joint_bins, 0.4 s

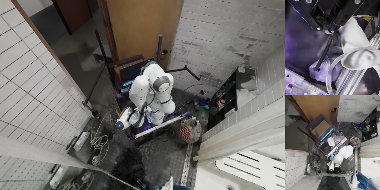R joints -50 -9 -43 -164 -36 126 4, 84 222 91, 38 -41 -83, 88 44 18, 51. Camera -405 338 1276, 50 -22 -84, -42 -91 0

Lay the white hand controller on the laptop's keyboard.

104 90 118 121 104 96 128 36
